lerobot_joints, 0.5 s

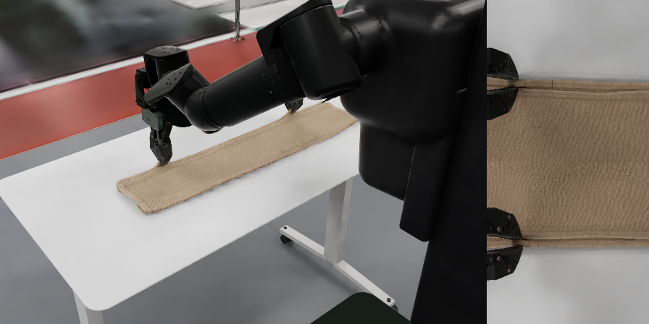R joints -53 -25 40 -53 45 12 82, 581 -305 41, 6 0 -100, 100 -1 6, 9. L joints -59 15 -57 -51 -36 28 -80, 586 179 36, 4 0 -100, -100 -1 -4, 9. Camera -517 799 807, 66 -54 -53, -64 -77 0
{"right_j1.pos": -52.7, "right_j2.pos": -24.5, "right_j3.pos": 40.5, "right_j4.pos": -52.6, "right_j5.pos": 44.8, "right_j6.pos": 12.2, "right_j7.pos": 82.3, "right_grip.pos": 10, "left_j1.pos": -59.1, "left_j2.pos": 14.9, "left_j3.pos": -57.5, "left_j4.pos": -50.7, "left_j5.pos": -36.3, "left_j6.pos": 28.4, "left_j7.pos": -79.7, "left_grip.pos": 9}

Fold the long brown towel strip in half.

{"right_j1.pos": -19.3, "right_j2.pos": -44.3, "right_j3.pos": 27.5, "right_j4.pos": -110.5, "right_j5.pos": 49.3, "right_j6.pos": 33.2, "right_j7.pos": 75.6, "right_grip.pos": 0, "left_j1.pos": -38.3, "left_j2.pos": 36.9, "left_j3.pos": -56.9, "left_j4.pos": -110.7, "left_j5.pos": -53.0, "left_j6.pos": 56.8, "left_j7.pos": -77.6, "left_grip.pos": 0}
